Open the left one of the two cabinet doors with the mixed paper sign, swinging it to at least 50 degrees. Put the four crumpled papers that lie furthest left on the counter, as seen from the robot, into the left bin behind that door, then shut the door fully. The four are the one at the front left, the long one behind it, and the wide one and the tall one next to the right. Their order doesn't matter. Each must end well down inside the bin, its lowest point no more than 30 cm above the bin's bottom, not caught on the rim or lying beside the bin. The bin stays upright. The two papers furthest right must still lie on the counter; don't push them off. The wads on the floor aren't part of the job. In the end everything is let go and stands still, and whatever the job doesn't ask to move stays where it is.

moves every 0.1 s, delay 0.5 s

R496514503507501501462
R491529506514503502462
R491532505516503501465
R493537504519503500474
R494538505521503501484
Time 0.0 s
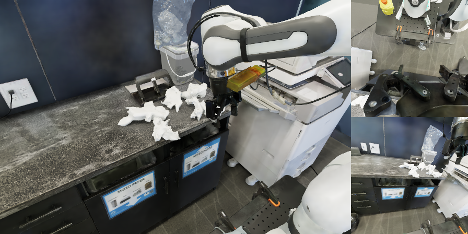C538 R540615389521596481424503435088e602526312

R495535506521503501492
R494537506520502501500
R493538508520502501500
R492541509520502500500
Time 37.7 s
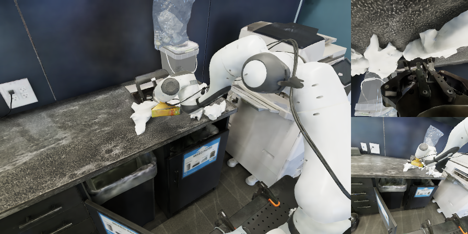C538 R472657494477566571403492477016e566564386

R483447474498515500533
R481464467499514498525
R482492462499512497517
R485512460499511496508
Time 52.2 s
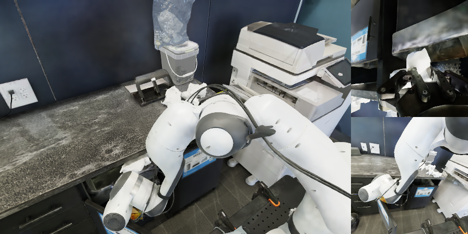C538 R443710406493554584400494495030e524583354

R457520534503491510490
R464518527502492508490
R467519525502493508490
R468518521501493507490
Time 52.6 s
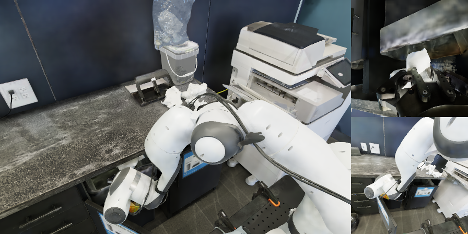C538 R436712414486551585401490490030e523590355

R469516520501493507490
R472515518501493507490
R476513514501494506490
R479513511501494505490e504531507
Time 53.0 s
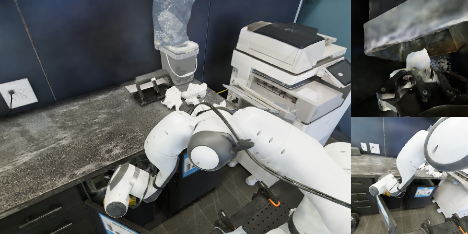C538 R428714423480547586402485485030e522598357

R480512508501494505490e504528507
R482512507500494504490
R484512508500495504490
R484511507500495503490
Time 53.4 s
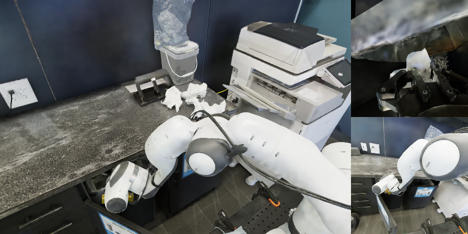C538 R423716429476545586403481483030e522605358

R483511506500495503490
R485511503500495503490
R487511501500495502540
R489510500499495501540
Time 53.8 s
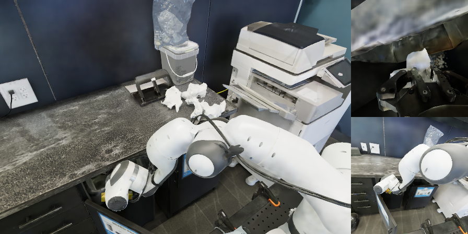C538 R420717433473543586404479480030e523610360

R490509499499495501540
R490509498499495501537
R490509498499495501529
R493508499499496501520
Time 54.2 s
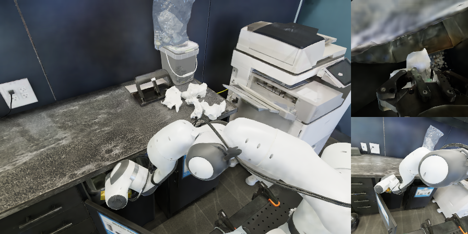C538 R418717434472542586405477480030e524612360

R496506499500498501512
R497503500
R498500499
R498499499
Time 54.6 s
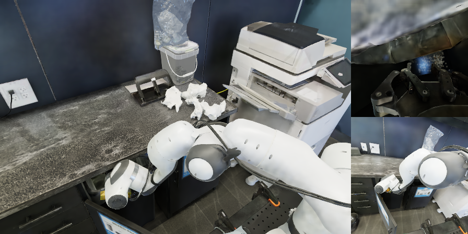C538 R417718434470542586405476478059e524614360

R499498499
hold
hold
hold
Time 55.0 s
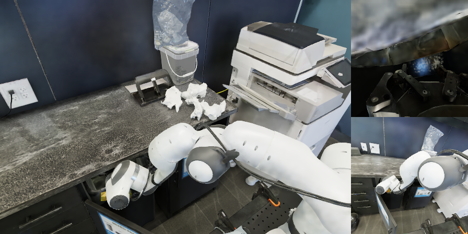C538 R416720434468542585406476476076e524617361

hold
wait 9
R516500494500501496512
R530500488501501492512
R542499484501502489510
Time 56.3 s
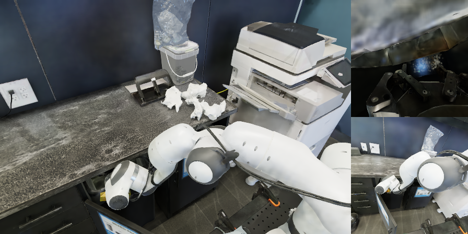C538 R415720434467542585406475476076e524617360

R540495486501503490500
R544488486501503491500
R548483485500504491500
R554481483500504490500
R547481486500504492500e508450505
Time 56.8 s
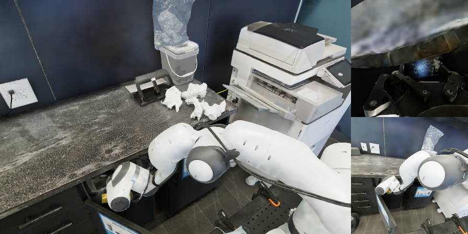C538 R418722432469543585405479476087e524615361

R548477486499504493500e511448507
R549474486498504493500
R551471484497503493500
R543473486497503495500
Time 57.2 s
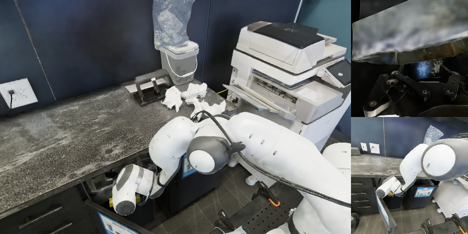C538 R430722428474546585403489476088e524604361

R551463484496504495500
R558455481496504495500
R566444482495504496500
R552452485496503497500e535437504
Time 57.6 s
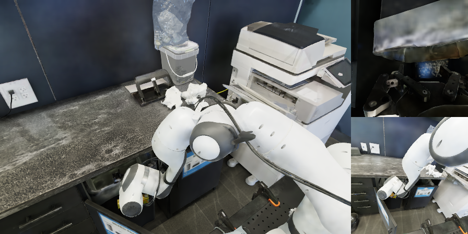C538 R441718424478548585403495478088e526592362

R554447486495503498500e543434502
R555445494494503498500
R559439502494502498500
R558435517494502498500
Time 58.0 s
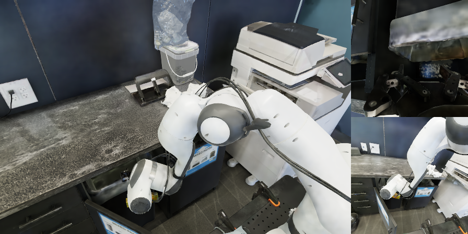C538 R454709421482551584402499479088e531578363

R554434527494502498500
R543443533495501498500
R532453535496501498500
R523463534
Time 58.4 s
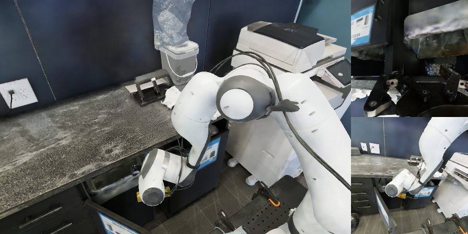C538 R468696420484555582402499482088e542561363

R513474525
R508479527
R505480532
R504479540499499500500
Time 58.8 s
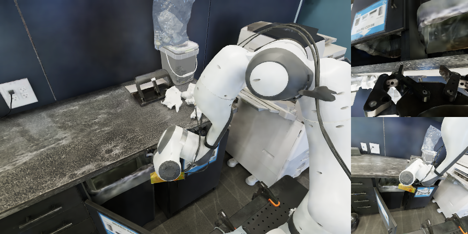C538 R482680431487558580401499484088e555548362

R500481536
R499481539
R497481541
R497480545500498500500
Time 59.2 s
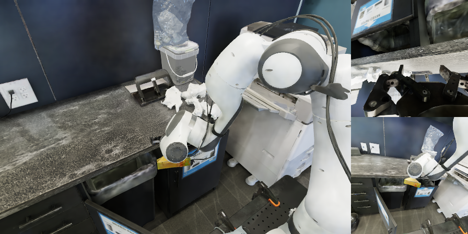C538 R487675438488559580401499486088e560544362

R496483539
R496485541
R496487543499498500500
R496488548498499500500
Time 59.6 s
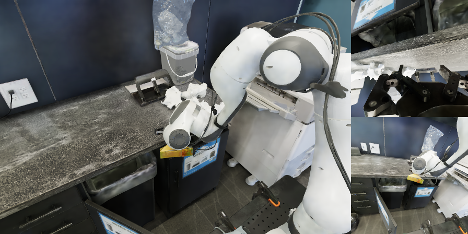C538 R490671449489560580401499488088e563544363

R495491542
R496493543497500500500
R496494545497500500500
R496493548496501500500
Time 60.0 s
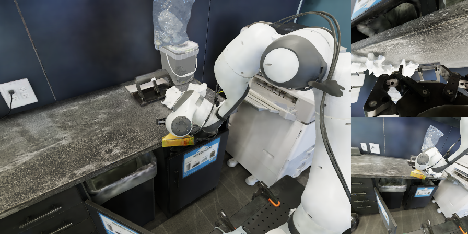C538 R493665461489559580401498488088e565544366

R496494543497501500500
R495496540496500500500
R494498535496500500500
R494499531496500500500
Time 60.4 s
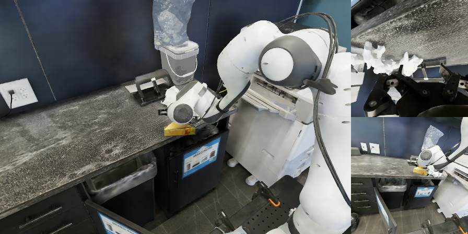C538 R495661471490559580401498489088e567545369

R493499528
R493499525498500501500
R493500522
R493500519498499501500
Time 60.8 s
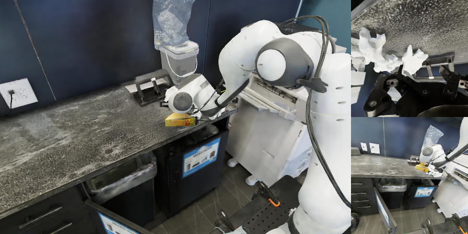C538 R497659482492561579400498492088e567548372

R493500518
R494500517497499500500
R494499517
R493500515
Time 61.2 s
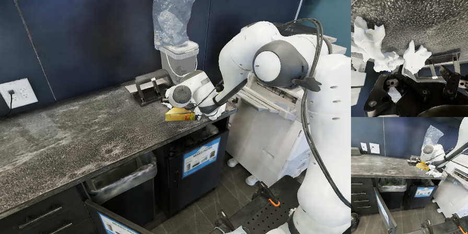C538 R498658489494562578400497494088e568551375

R492500512
R492501510
R492501508
R493501508
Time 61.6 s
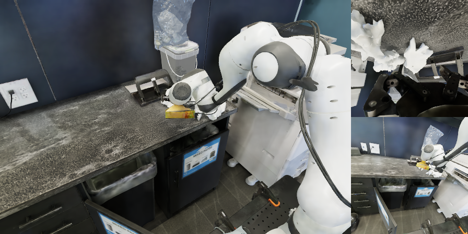C538 R498657492494563577400497495088e568552377

R493501507
R494501507
R495501505
R497501502
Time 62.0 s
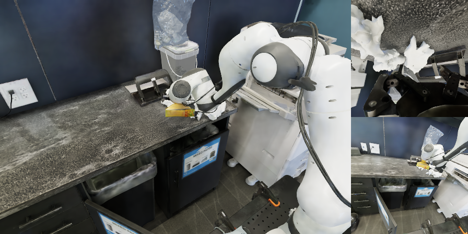C538 R498657493495564577400497495088e568553378

R498501500
hold
hold
hold
